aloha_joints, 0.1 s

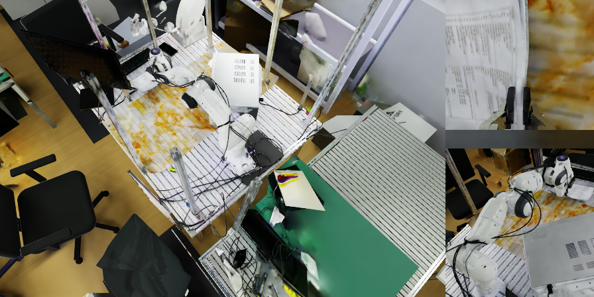R joints 7 65 -8 -52 10 126 127, 827 32 68, 17 2 -98, -98 -10 -17, 8. Camera -579 590 1745, 35 -29 -89, -64 -77 0
[0.115, 1.140, -0.147, -0.912, 0.181, 2.205, 2.215, 0.10]

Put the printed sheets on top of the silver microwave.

[0.115, 1.134, -0.148, -0.921, 0.181, 2.203, 2.215, 0.00]
